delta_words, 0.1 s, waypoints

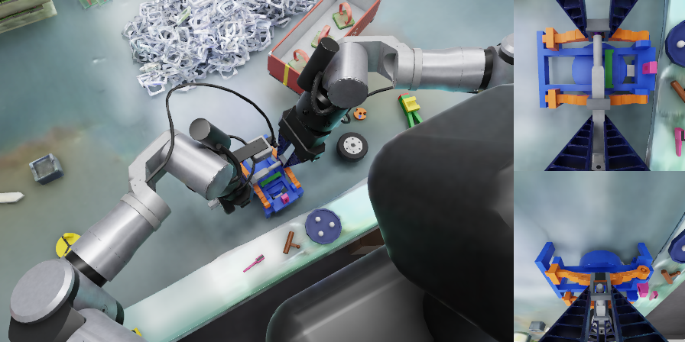R 61 833 341, -30 94 -18, 55 1 -84, 26. L -30 837 282, 31 93 20, 55 0 -84, 14. Camera 918, 0 94 35, 100 0 0

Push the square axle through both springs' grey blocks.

R left 1 tipaway 0 close 26 L left 1 away 1 tipaway 0 close 14
